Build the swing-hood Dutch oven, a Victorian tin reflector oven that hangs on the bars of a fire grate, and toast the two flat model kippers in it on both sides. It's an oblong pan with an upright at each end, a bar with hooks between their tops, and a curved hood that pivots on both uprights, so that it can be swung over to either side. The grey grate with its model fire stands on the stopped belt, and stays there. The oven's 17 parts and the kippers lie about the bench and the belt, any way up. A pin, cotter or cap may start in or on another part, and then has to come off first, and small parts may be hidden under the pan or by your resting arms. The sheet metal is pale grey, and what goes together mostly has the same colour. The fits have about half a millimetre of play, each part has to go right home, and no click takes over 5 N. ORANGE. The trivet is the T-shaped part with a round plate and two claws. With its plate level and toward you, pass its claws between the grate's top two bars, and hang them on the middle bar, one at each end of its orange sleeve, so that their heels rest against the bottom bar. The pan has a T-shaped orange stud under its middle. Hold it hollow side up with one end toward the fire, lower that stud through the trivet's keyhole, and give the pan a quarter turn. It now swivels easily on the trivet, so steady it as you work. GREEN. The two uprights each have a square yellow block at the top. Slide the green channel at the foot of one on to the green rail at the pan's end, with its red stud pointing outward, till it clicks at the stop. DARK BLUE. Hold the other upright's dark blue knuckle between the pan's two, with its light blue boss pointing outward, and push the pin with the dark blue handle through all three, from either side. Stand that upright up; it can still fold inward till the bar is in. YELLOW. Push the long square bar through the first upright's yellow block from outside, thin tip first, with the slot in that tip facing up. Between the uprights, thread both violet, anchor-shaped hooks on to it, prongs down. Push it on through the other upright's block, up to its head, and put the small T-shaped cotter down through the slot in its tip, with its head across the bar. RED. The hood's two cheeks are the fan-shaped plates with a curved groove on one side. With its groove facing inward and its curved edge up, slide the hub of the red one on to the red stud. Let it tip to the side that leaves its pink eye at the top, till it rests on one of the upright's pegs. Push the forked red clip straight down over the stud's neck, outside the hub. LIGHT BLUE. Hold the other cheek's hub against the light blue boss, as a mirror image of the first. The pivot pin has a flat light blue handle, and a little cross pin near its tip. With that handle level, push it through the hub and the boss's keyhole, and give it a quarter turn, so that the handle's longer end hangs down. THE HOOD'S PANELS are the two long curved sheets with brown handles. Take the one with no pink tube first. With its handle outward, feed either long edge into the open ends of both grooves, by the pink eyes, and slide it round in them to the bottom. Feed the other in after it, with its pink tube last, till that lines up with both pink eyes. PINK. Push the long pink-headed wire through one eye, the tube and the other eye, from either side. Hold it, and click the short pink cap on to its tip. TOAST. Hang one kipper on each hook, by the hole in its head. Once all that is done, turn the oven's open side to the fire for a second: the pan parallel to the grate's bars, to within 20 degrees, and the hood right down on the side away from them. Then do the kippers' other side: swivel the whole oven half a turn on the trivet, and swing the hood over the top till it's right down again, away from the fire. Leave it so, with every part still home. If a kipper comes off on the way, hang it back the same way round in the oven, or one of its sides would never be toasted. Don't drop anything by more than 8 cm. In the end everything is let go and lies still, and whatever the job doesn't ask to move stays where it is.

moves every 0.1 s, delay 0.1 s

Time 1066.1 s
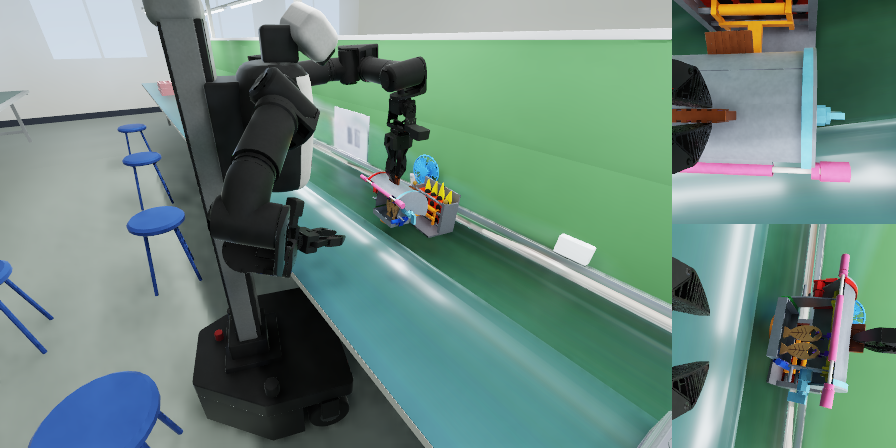C529 R504631468573529562566493425041e460557365 L554604514501600501408501460012e514516564

hold
hold
hold
hold
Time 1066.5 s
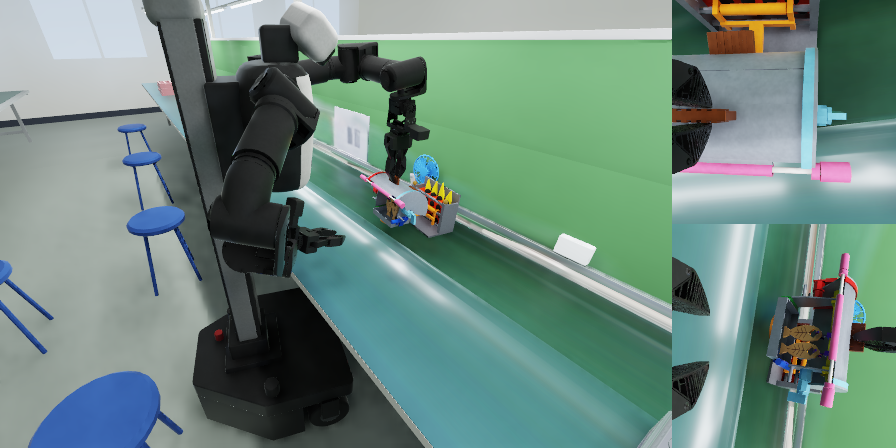C529 R504631468573529562566493425041e460557365 L554604514501600502408501460012e514514564

hold
hold
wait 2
L500500500500510501500
L500500500500520501500
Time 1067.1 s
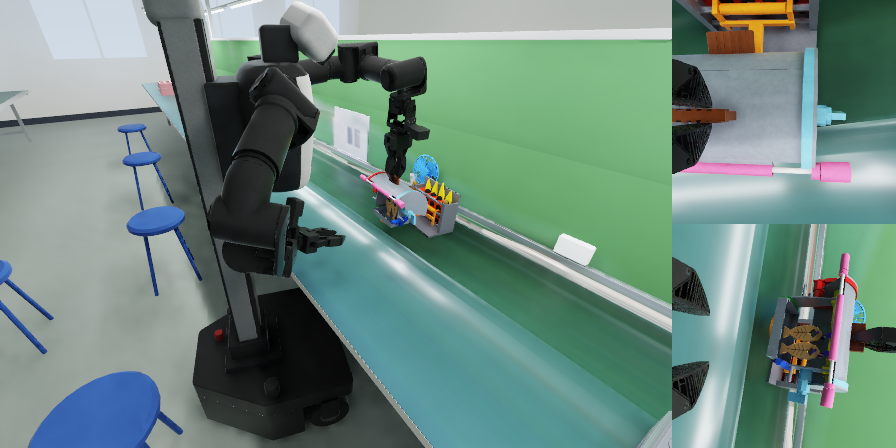C529 R504631468573529562566493425041e460557365 L554604514500600501407501462012e513513564

L498501503501526500500
L498501505501527500500e491470506
L498501506502530500500e490474507
L499501506502532500500
